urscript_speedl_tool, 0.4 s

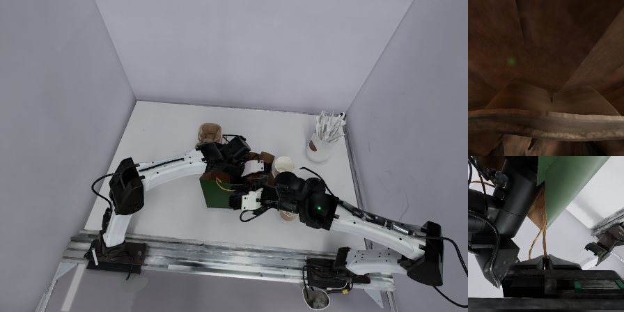R 21 671 316, -86 36 37, -4 67 -74, 3. L 85 818 416, 60 80 0, 0 0 -100, 62. Camera 986, 2 84 54, 100 -3 0

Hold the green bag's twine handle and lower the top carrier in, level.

speedl(in_tool([0.002, 0.000, 0.001, 0.00, 0.00, 0.00]), a=5) # right
rq_move(255) # right
speedl(in_tool([0.007, -0.015, -0.043, 0.06, -0.06, 0.04]), a=5) # left
rq_move(96) # left
